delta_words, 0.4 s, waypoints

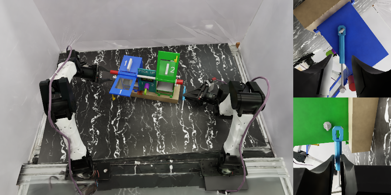R 180 892 543, -85 14 51, 12 99 -8, 11. L -212 832 630, 74 60 30, 16 -60 78, 33. Camera 967, -2 86 51, 100 3 0

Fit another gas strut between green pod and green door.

R left 17 up 15 away 5 tipaway 4 tipleft 2 close 11 L right 0 tipaway 0 open 1
